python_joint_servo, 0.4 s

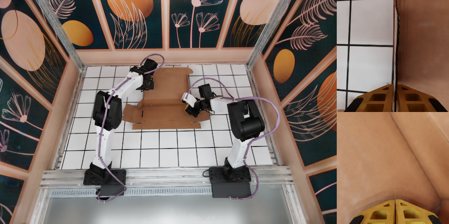R joints 18 106 56 -11 -29 -40, 367 -116 37, 27 57 -78, 90 -44 -1, 0. L joints -25 127 109 -51 -18 -23, 487 128 103, 44 14 -89, 4 -99 -13, 2. Camera -167 2 965, 49 -1 -87, -2 -100 0
right.servo_j([0.314, 1.858, 0.986, -0.196, -0.498, -0.707])
right.gripper.move(0.000)
left.servo_j([-0.442, 2.222, 1.911, -0.892, -0.318, -0.405])
left.gripper.move(0.002)

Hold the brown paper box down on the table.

right.servo_j([0.314, 1.879, 0.975, -0.180, -0.508, -0.722])
left.servo_j([-0.444, 2.212, 1.905, -0.906, -0.317, -0.397])
left.gripper.move(0.000)
